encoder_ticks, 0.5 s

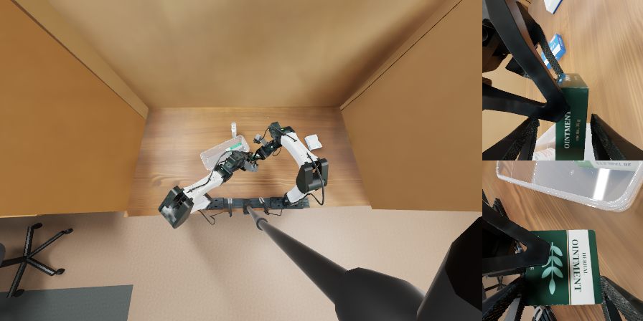R joints 16 100 77 -69 -40 -29, 267 -62 156, -21 62 -76, 63 -51 -59, 64. L joints -43 73 34 8 8 68, 263 -23 154, 53 -67 -52, -64 8 -76, 48. Camera -19 43 922, 32 -1 -95, -1 -100 0
2234,3189,2928,1261,1589,1716,64,1556,2883,2439,2144,2141,2823,48

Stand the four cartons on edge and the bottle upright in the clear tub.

2234,3189,2928,1262,1589,1714,53,1549,2906,2443,2151,2122,2827,11
